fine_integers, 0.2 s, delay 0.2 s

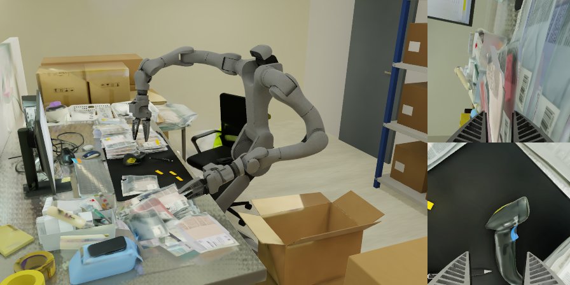R 306 -285 141, 12 13 -98, 73 -68 0, 64. L 240 319 79, 96 11 -26, -24 -17 -96, 29. Base. Camera 615 1715 841, -33 -88 -34, -94 35 0
30616,-28534,14068,-28097,-12201,-2523,6409,24037,31855,7859,-15684,12099,-10888,2907,0,0,0

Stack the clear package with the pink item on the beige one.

30621,-28537,14080,-28108,-12212,-2520,6444,24872,31931,7765,-15680,12086,-10894,3062,-27,4,1
